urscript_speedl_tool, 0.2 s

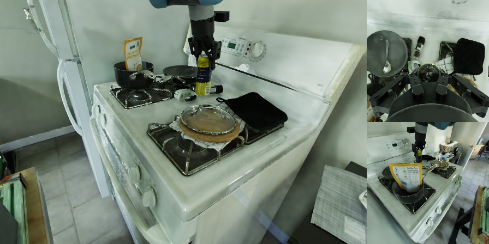R 89 166 673, 19 97 16, 64 0 -77, 54. Camera 330, 2 53 85, 100 -4 0

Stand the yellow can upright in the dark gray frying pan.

speedl(in_tool([0.018, -0.008, -0.054, 0.00, 0.00, 0.00]), a=5)
rq_move(214)
